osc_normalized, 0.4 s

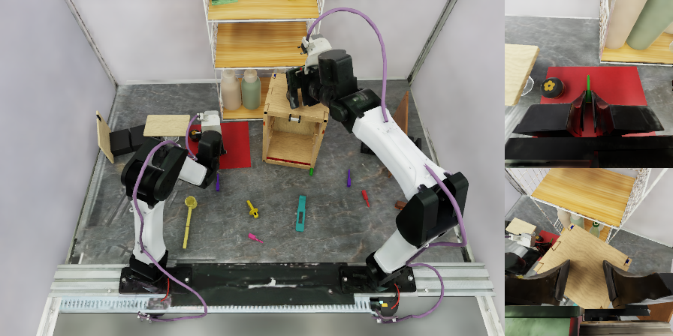R 436 -99 289, 82 36 -45, 40 -92 0, 70. L 470 170 21, 95 6 -32, 7 -100 1, 10. Camera -189 12 955, 50 2 -87, 0 -100 -3

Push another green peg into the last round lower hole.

[0.000, 0.000, 0.000, 0.000, 0.000, 0.000, -0.67, -0.025, -0.021, 0.073, 0.000, -0.007, -0.010, 1.00]
